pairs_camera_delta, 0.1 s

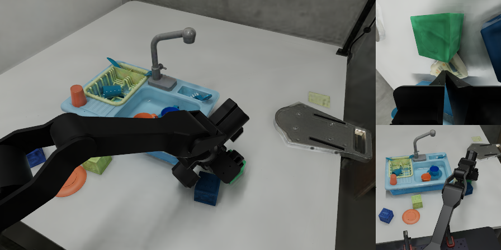R 59 73 634, 20 19 96, -68 73 0, 0. Camera 569, 2 -68 -73

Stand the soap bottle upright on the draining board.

position x=+0 y=+3 z=+4 rotation rx=+0.0 ry=+0.1 rz=+0.2
